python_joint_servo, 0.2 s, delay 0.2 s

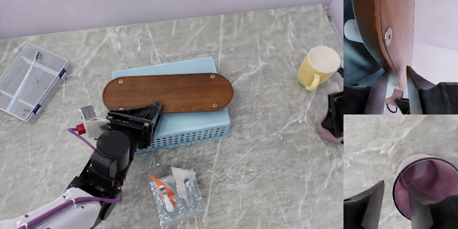R joints -22 90 56 -25 -17 -28, 340 -405 80, 56 10 -82, 18 -98 1, 36. L joints -35 109 45 46 -13 -94, 411 15 113, 88 -36 -30, 28 -11 95, 28. Camera 134 15 743, 38 -6 -92, -14 -99 0
right.servo_j([-0.391, 1.579, 0.972, -0.439, -0.303, -0.487])
right.gripper.move(0.036)
left.servo_j([-0.618, 1.905, 0.783, 0.799, -0.220, -1.645])
left.gripper.move(0.028)

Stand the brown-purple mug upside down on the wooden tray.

right.servo_j([-0.393, 1.586, 0.977, -0.447, -0.306, -0.489])
right.gripper.move(0.000)
left.servo_j([-0.630, 1.816, 0.696, 0.744, -0.231, -1.655])
